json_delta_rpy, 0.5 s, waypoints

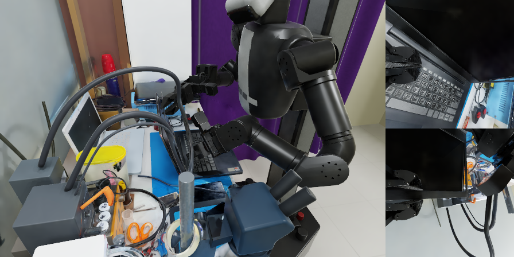R 415 2 234, 69 70 -17, 21 2 98, 20. L 320 52 28, 35 -60 -71, -87 -50 0, 0. Camera 439 832 665, -14 -83 -53, -99 17 0

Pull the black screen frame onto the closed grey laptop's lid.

{"right": {"position": {"x": 1.0, "y": 0.0, "z": 5.9}, "rotation": {"roll": 0.5, "pitch": -1.0, "yaw": -0.1}, "grip": 0.00}, "left": {"position": {"x": -1.4, "y": 1.0, "z": -3.8}, "rotation": {"roll": 0.3, "pitch": 0.5, "yaw": 0.1}}}
